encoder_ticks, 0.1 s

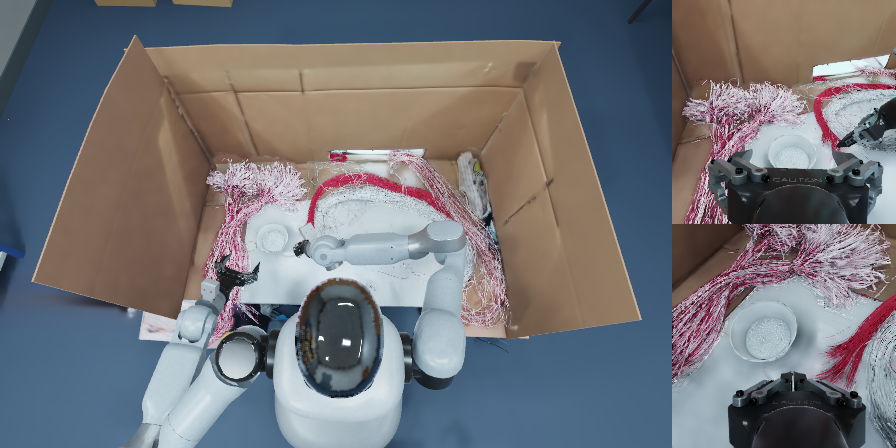R joints 6 74 -73 99 111 -19 48, 398 170 88, 32 42 -85, 60 -78 -16, 4. L joints 133 -52 -71 -137 -45 17 9, 305 319 229, 79 -22 -56, -28 -96 -1, 101. Camera -17 3 1393, 36 1 -93, 3 -100 0
2117,2893,1222,3177,3311,1832,2597,4,3564,1456,1246,490,1532,2238,2153,101

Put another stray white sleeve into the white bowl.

2074,2970,1239,3070,3233,1838,2537,1,3564,1456,1246,490,1532,2238,2153,101
